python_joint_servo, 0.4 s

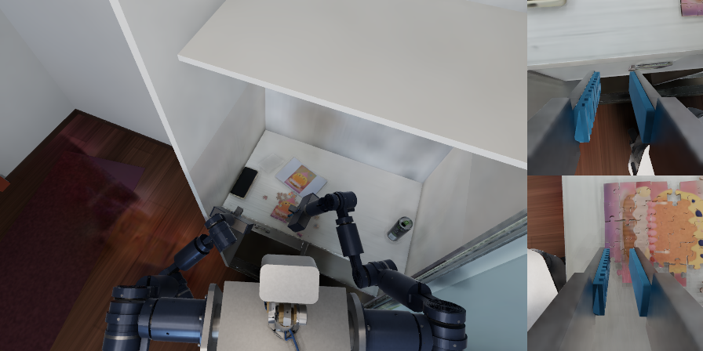R joints -60 104 79 -72 17 88 -46, 473 -37 37, 15 45 -88, 90 -43 -6, 16. L joints -104 -95 145 -113 5 100 -28, 446 170 68, 42 -22 -88, -44 -90 1, 22. Camera -83 37 1326, 51 3 -86, 5 -100 -1
right.servo_j([-1.045, 1.807, 1.381, -1.265, 0.295, 1.543, -0.807])
right.gripper.move(0.016)
left.servo_j([-1.817, -1.658, 2.525, -1.979, 0.087, 1.752, -0.494])
left.gripper.move(0.022)

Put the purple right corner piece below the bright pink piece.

right.servo_j([-1.052, 1.811, 1.395, -1.294, 0.285, 1.562, -0.826])
right.gripper.move(0.015)
left.gripper.move(0.021)
